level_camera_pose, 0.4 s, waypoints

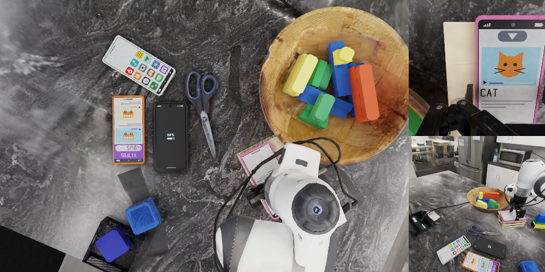R 156 899 -110, 0 100 -1, -89 -1 -46, 82. Camera 972, 0 100 -1, 100 0 0
R539725222500600499411499454082

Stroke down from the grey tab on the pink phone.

R539725223501600500411500454088
